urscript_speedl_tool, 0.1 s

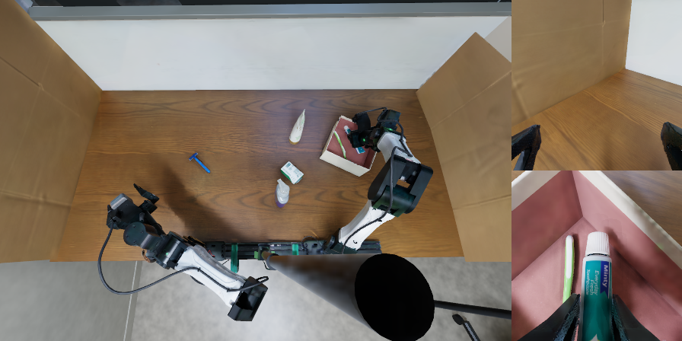R 425 839 450, -14 85 51, 95 -3 31, 25. L -409 667 141, -71 9 70, 70 0 71, 92. Camera 903, 0 95 33, 100 0 0

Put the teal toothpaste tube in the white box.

speedl(in_tool([-0.010, 0.001, 0.014, 0.04, -0.02, -0.03]), a=5) # right
rq_move(245) # right
speedl(in_tool([0.000, 0.000, 0.000, 0.00, 0.00, 0.00]), a=5) # left
rq_move(0) # left
